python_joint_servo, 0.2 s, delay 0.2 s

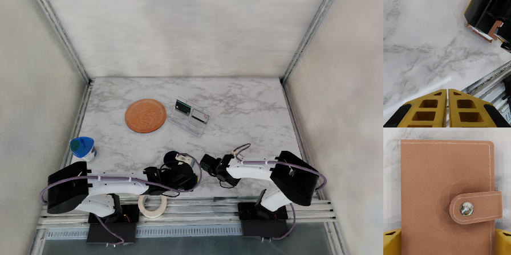R joints 58 86 36 -41 27 95, 176 -180 20, 37 -28 -88, -62 -78 -1, 72. L joints -72 78 37 -8 -8 -57, 117 -22 85, 29 -58 -76, -31 -81 50, 0. Camera -160 16 970, 51 -3 -86, -2 -100 2
right.servo_j([1.014, 1.509, 0.634, -0.717, 0.479, 1.653])
right.gripper.move(0.072)
left.servo_j([-1.263, 1.365, 0.639, -0.136, -0.131, -1.003])
left.gripper.move(0.000)

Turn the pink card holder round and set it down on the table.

right.servo_j([1.018, 1.519, 0.634, -0.711, 0.479, 1.661])
right.gripper.move(0.070)
left.servo_j([-1.259, 1.360, 0.631, -0.146, -0.119, -1.002])
